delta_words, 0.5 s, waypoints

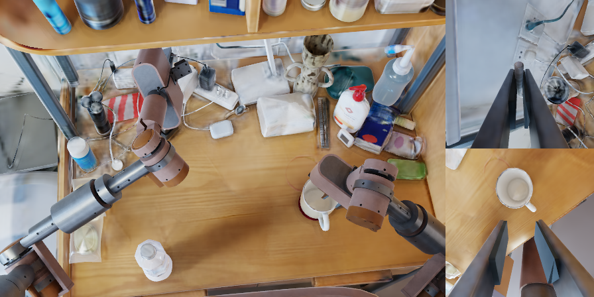R 224 1081 312, -5 99 13, 79 12 -60, 27. L -114 991 591, 4 50 87, 33 81 -48, 5. Camera 1306, 0 93 36, 100 0 0

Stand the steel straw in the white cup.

R left 4 up 8 near 2 tipaway 1 close 1 L right 1 up 2 near 5 cw 1 tipleft 2 close 4
